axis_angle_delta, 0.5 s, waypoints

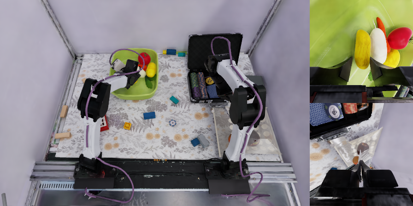R 315 -343 143, -4 -57 -82, -3 -82 57, 2. L 527 175 33, 68 23 -70, 62 -68 39, 59. Camera -182 6 950, 51 2 -86, 1 -100 -2

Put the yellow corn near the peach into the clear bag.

right position: 0.0 0.0 0.0; rotation: 0.40 -0.44 -0.80 0.1; gripper: 0.0
left position: 0.2 -0.2 0.3; rotation: -0.68 -0.74 -0.02 0.8; gripper: 4.9
